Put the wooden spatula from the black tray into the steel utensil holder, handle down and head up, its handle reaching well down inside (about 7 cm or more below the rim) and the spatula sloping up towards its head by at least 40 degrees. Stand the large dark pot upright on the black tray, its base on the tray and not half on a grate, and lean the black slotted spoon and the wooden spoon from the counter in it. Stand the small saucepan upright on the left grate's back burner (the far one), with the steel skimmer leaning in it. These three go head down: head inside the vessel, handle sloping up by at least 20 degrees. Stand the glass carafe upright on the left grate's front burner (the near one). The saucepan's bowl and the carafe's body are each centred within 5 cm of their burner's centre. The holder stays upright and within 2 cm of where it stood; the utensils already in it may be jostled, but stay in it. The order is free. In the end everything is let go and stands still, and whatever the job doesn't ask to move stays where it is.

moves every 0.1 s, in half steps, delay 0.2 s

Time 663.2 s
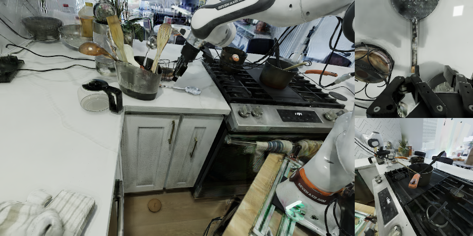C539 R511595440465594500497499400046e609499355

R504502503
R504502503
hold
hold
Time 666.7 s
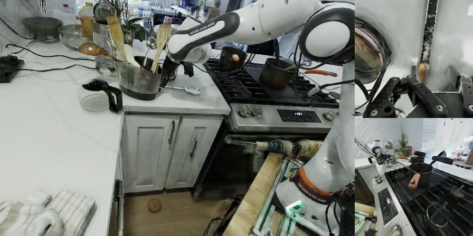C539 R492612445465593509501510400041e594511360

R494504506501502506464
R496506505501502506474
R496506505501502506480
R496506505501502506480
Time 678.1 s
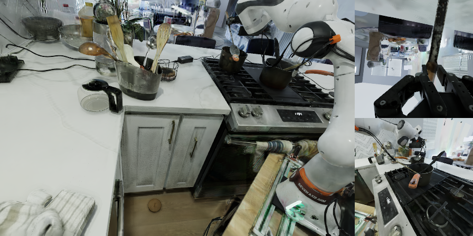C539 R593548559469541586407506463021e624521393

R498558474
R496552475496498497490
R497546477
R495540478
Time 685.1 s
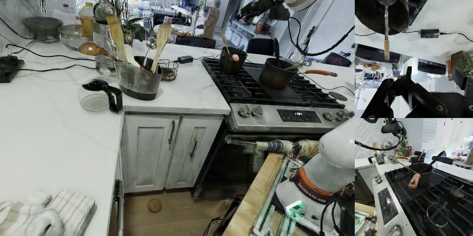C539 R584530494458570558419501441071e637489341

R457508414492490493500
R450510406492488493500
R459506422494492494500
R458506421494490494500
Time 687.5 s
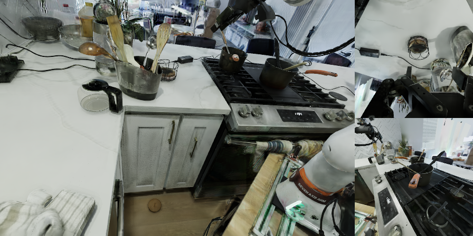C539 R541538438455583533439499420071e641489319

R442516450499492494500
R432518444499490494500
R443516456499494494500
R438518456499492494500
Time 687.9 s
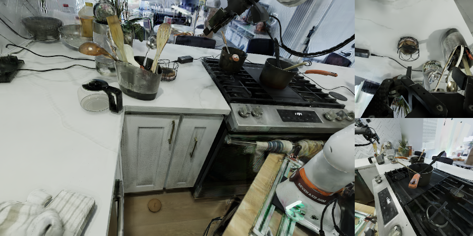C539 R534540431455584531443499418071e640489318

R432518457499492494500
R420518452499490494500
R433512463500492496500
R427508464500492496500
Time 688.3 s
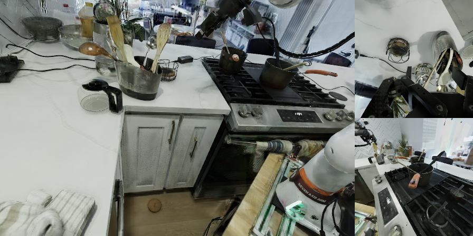C539 R527543423456585528446500416071e639489319

R423508466500492496500
R412510458500492496500
R424506468499492498500
R422508464499492498500
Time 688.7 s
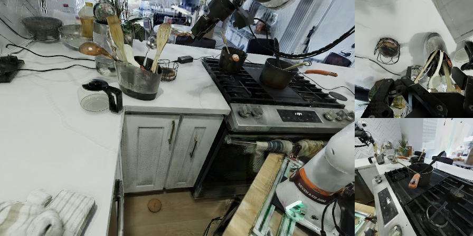C539 R517546415457587525450500413071e636488321

R420508465499492498500
R409510457499490498500
R423506466499492498500
R418506464499492498500
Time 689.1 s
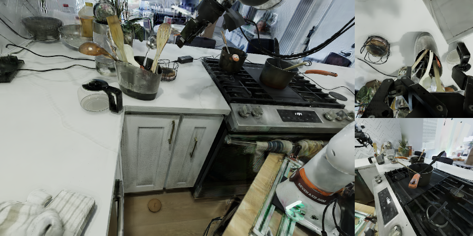C539 R509548409457587523453500412071e634488324

R415508464499492498500
R407510457499490498500
R422506464499492498500
R419508462499492498500
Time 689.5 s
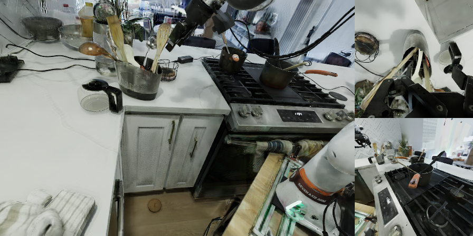C539 R500550403458588521457500410071e630489327

R416508461499492498500
R407510452496490497500
R421506463497492499500
R420506461496490497500
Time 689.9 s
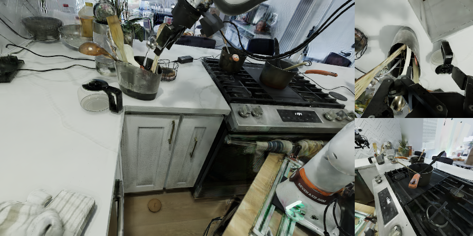C539 R489553395458589519461501408071e625490332

R420508461496492497500
R418508457496492497500
R429506461496492497500
R437504466495492496500
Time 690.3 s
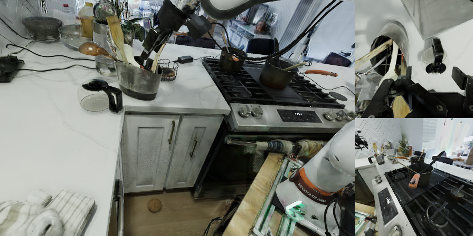C539 R481555390458589517464501407071e621491336

R446502474495494496500
R450498479496496497500
R456498481
R461498482496496497500
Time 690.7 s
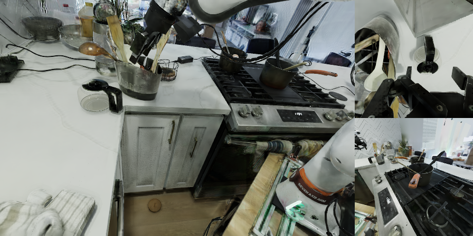C539 R474557385459590514467500405071e616493340

R467498484
R469496485
R469496485
R471496484
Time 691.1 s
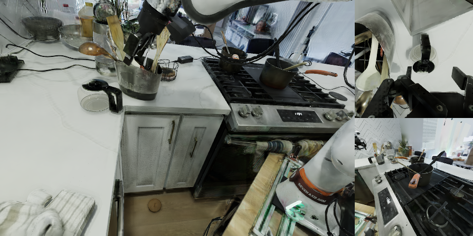C539 R471557383459590513469500405071e613494342

R475496486
R479494491
R483494493
R486492496
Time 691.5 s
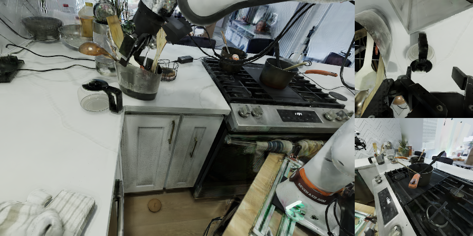C539 R469558382459590513469500405071e612494343

R486492496
R488492495
R489494497
R492496498
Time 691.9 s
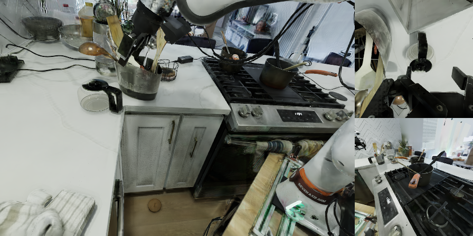C539 R468557382460591513469500405071e611495344

R496500500
hold
hold
hold
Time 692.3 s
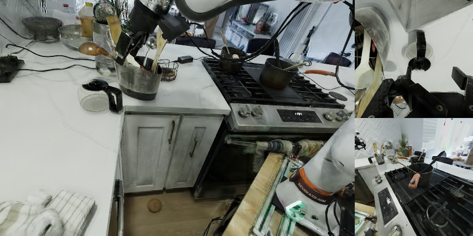C539 R467557381460591512469499405071e610496345

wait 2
R501506502501498502500
R499514503
R493534504503498505500
R486552508505500509500
R478576509505500513500
R474592511507500517500
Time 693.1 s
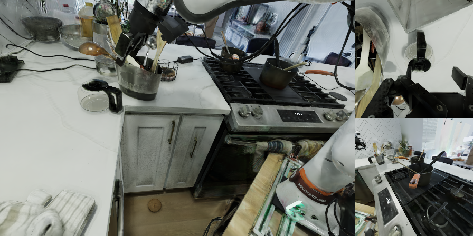C539 R466561382459590513469499405071e609496346

R474600511505502518500
R475602513506502520500
R474598511506502520500
R475594509507502517500
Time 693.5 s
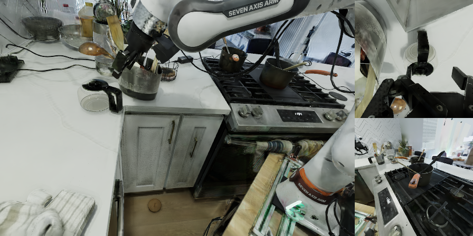C539 R462575384453587515469499405071e606499349

R475584509506502515500
R472574508505502513500
R472560508503500510500
R472550508502500508500
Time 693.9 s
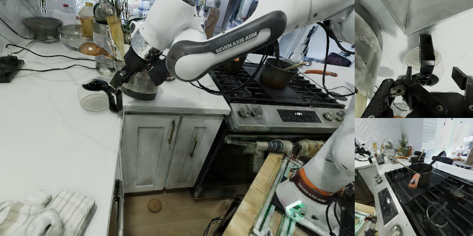C539 R458588385449584517468500405071e602502352

R472538508502500508500
R472526511502500508500
R473518510501500506500
R475514509501500506500
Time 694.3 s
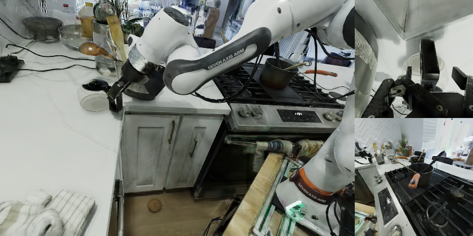C539 R456594386448584518468500405071e598505354

R479508507501500506500
R482504505501500506500
R486502503501500506500
R488500504501500506500
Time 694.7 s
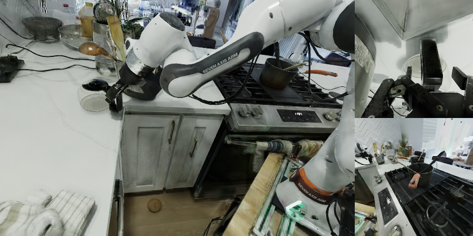C539 R454596386448584517468500405071e596507355

R490498503501500506460
R491498505501498506460
R493498504501498506460
R495500503502498504460
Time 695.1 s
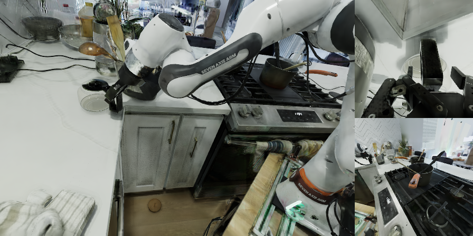C539 R453596386447583517468499405052e595507356

R498502501501500502460
R499500498501500502463
R501500497501500502471
R501500497500500500471
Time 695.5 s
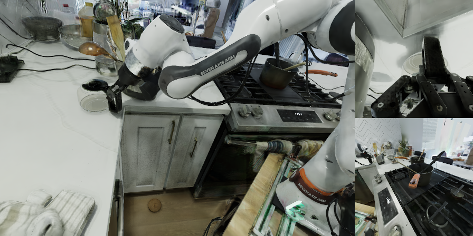C539 R452596387446582518468499405030e595507356

R502500499500500500471
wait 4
R504492500
R504486500
R504468500
R506450499
R515424494
R527402490
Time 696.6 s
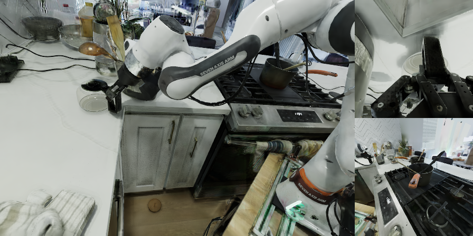C539 R452596387446582518468499405030e596507355

R548388484
R569384477
R583394472502498495490
R591406470501498493490
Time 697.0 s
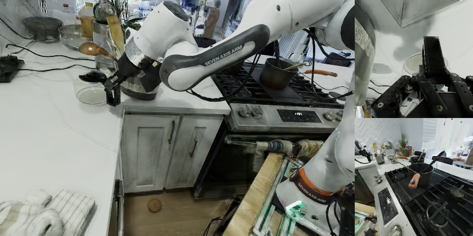C539 R454581385444581518467498406030e601502351

R582430475502498492490
R570450479502498492490
R552470486502496495490
R538484491502496495490
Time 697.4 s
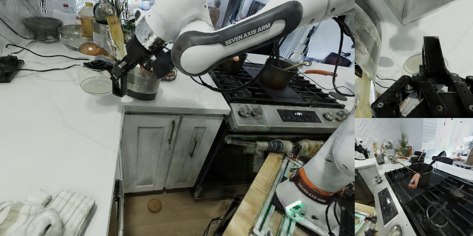C539 R461571382444581518467498406030e608497346

R529490496500496496490
R521490498
R519486497
R516484496
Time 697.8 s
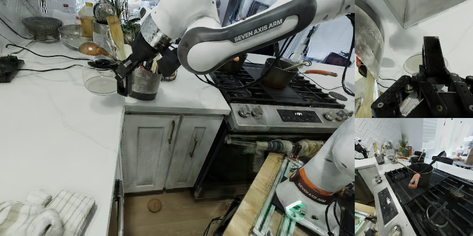C539 R464572381445582518467499406030e611495344

R516484496
R513488495
R510494497
R504500498
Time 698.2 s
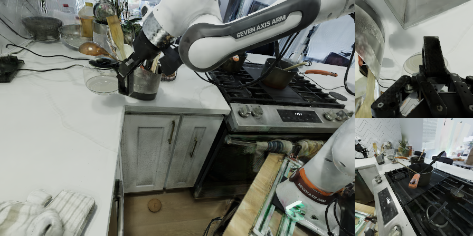C539 R465570381445582517468499405030e612495343

hold
R496504502
R495502503
R495500503
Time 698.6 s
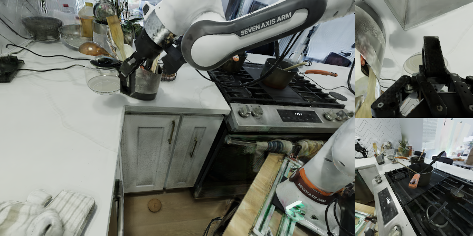C539 R466570380446582518468499405030e613494342

R495500503
R494500501
R494500501
R494500501
R494500501
R494500501
R494500501
R494500501
R494500501
R494500501
R496498500
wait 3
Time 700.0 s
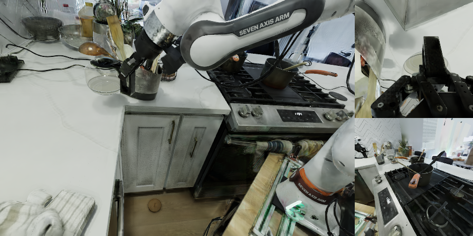C539 R466570381446582517468499405030e613494343

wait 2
R510500497
R518500495
R545498492502502499490
R572494487
R600492483502504499490
R621488485504506500490
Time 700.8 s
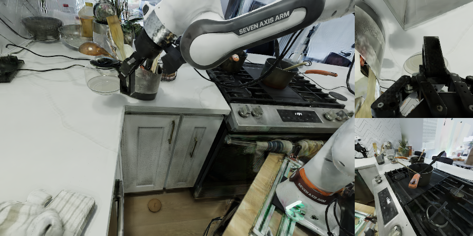C539 R468570380446583516469497405030e615493340

R630486490507508501490
R638488495507510501490
R640490500507512501490
R641492502507512501490
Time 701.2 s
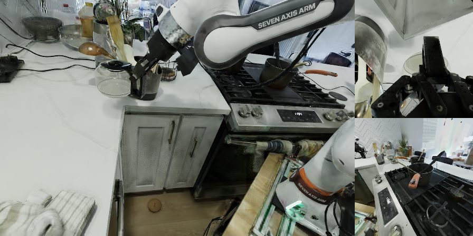C539 R481568377447583516467497406030e624490331

R610494503508510502490
R608494504506510503490
R609494505505512502490
R618494510504514503490
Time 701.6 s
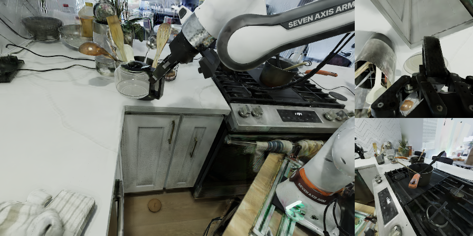C539 R493567377447583519464498407030e633489322

R598496509504512503490
R603496511504512503490
R609496513503514501490
R620498518503516501490
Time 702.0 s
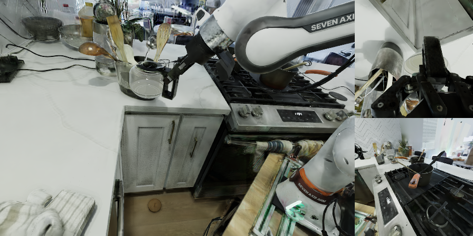C539 R505566379448582522459498409030e642489315

R600498513503514501490
R603498515502514499490
R605500519502516499490
R615500525500520500490
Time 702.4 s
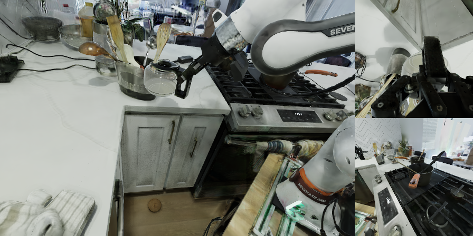C539 R516566382449582526454499411030e650491309

R621502536500524500490
R624502541500526500490
R624502545500528500490
R597502533500524500490
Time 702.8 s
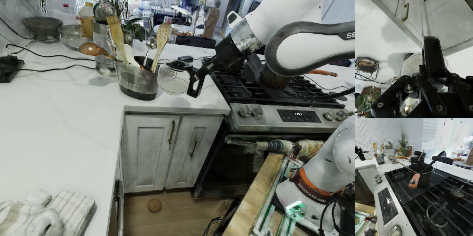C539 R527566386451582529448499415030e656493304

R595502533500524500490
R597504537500526500490
R608504545500530500490
R589504536500524500490
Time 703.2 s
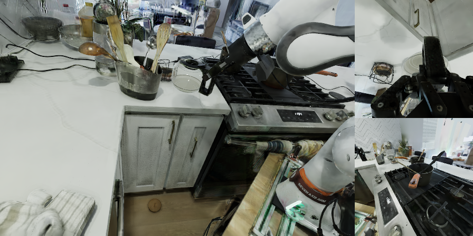C539 R538565392453582533441499419030e660496298

R594506536502526499490
R598508539502528499490
R609510544501530497490
R591508535501526497490
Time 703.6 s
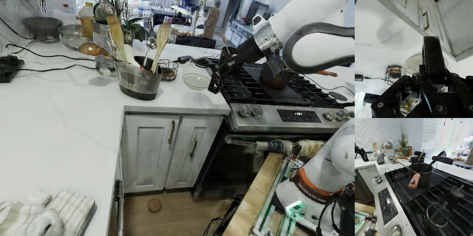C539 R549565398457582538433498426030e662499293

R596508535501526497490
R598510536502528499490
R610512541503532496490
R594512532503526496490
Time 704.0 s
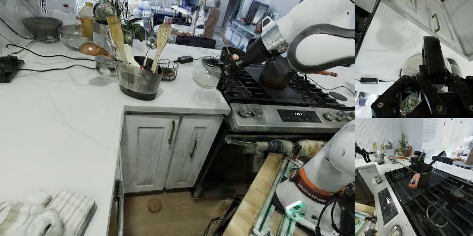C539 R558566403460582541427498432030e663502289

R596514531503528496490
R598514532502530499490
R610516537502532499490
R592514528501526497490
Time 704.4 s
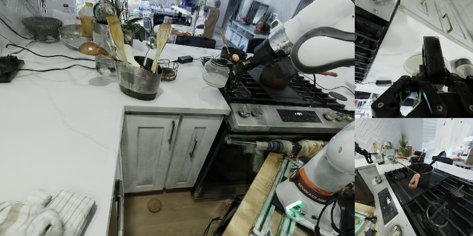C539 R570567409465582545419498441030e662504285

R595514529501528497490
R597514530501528497490
R609516535501532497490
R591514526501528497490
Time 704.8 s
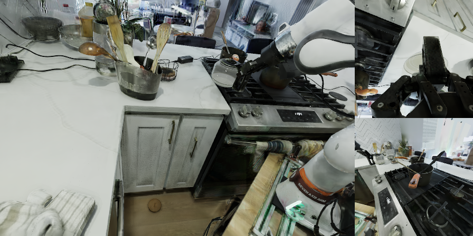C539 R579568414469582548415498448030e660506282

R594516527501528497490
R595516526502528499490
R605518532502532499490
R588514526502526499490e468514474
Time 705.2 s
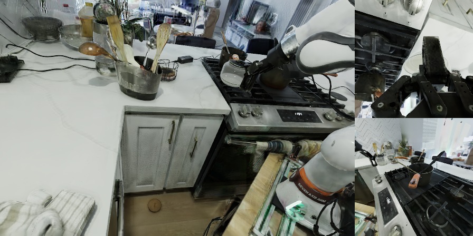C539 R590570419475582551410499457030e657507279

R587516531504526498490
R587518540504526498490
R587520544504524498490
R584526560504522498490
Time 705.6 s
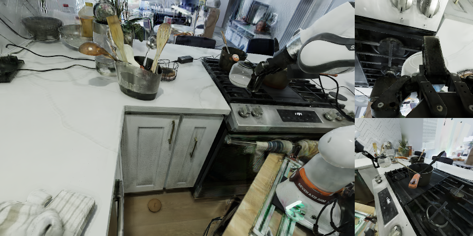C539 R601571424480583553406498467030e652506279

R579534571504518498490
R567534571503514496490
R557542578500510496490
R545540580500506496490
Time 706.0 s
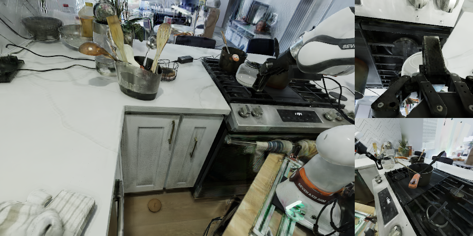C539 R611574431484582555403497476030e648503283

R536534576500504496490
R529536568
R526536558
R524534549
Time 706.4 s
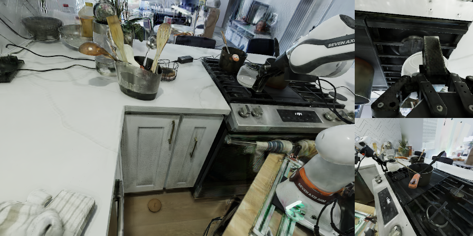C539 R615580440486582555402498478030e645496294

R521528539
R518524529
R516520521
R514518518
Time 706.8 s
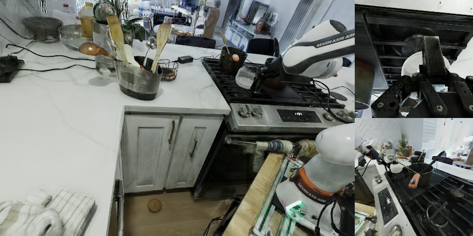C539 R616584445486583554402498479030e644492303

R514518513
R512514510
R511512508
R508512507
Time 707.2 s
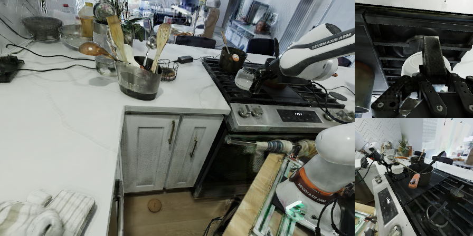C539 R617587447487583554402499479030e643491307

R507510505
R508506502
R508504502
R507502501
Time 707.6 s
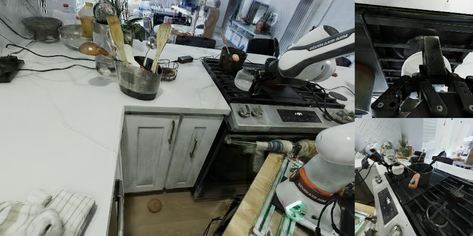C539 R617588447487583554402499479030e643491309

R507500501
R507500501
R506502499
R504504498
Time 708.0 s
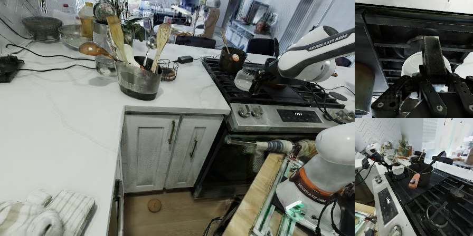C539 R618588448487583555402499479030e643490309

R503504496
R500504496
R498502496
hold
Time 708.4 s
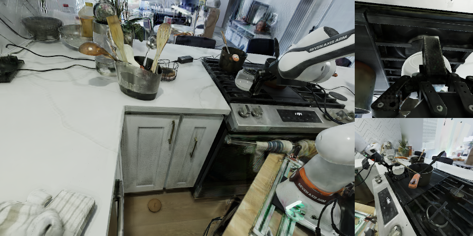C539 R618589448488582555402500479030e643490309

hold
hold
hold
R500498500501502502531
R500498500501502502531
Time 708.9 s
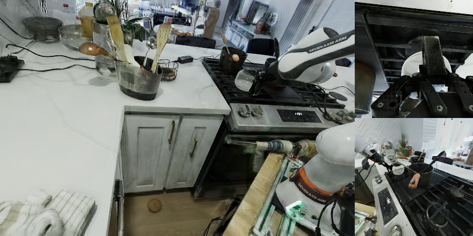C539 R618589448488582555402500478030e643490309

R500498500501502502531
R500504496498502501522
R501506493498502501513
R501506493
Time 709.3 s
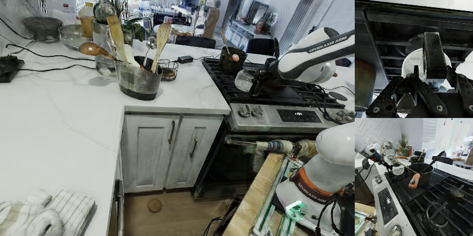C539 R618588448488582557402500479057e643490309

R501506493
R501506493
R500504496
hold
